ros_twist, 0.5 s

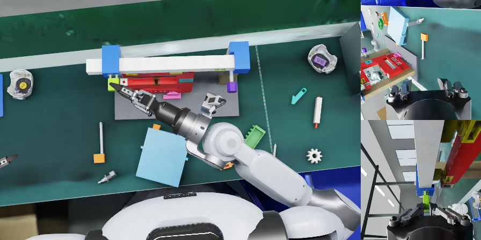R 383 128 304, 56 83 -1, -1 0 -100, 12. L 252 427 179, 41 -71 -56, 0 62 -79, 56. Camera 120 -3 1273, 17 -2 -99, -11 -99 0

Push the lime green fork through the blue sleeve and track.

right_twist: {linear: {x: 0.019, y: -0.002, z: 0.000}, angular: {x: 0.00, y: 0.00, z: 0.00}}
right_gripper: {position: 0.000}
left_twist: {linear: {x: 0.000, y: 0.000, z: 0.000}, angular: {x: 0.00, y: 0.00, z: 0.00}}
left_gripper: {position: 0.057}
